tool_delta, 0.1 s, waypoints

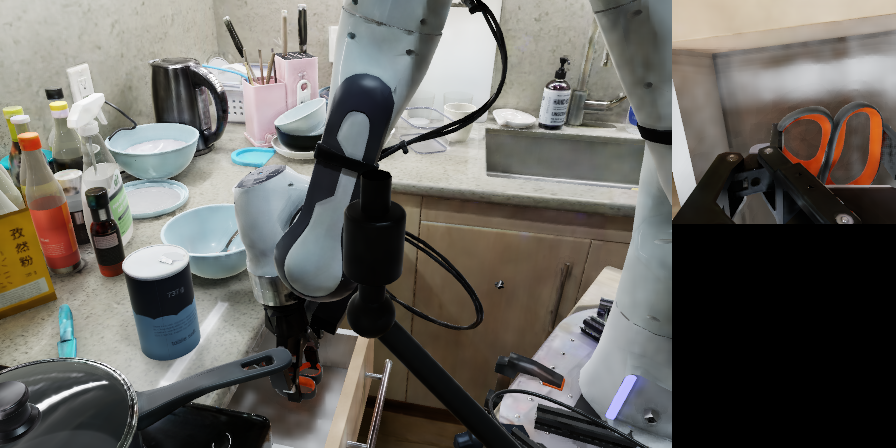R -49 607 605, 14 99 -5, -35 0 -94, 68. Camera 523, 0 48 88, 100 0 0

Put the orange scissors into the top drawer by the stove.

R501502531501493497460
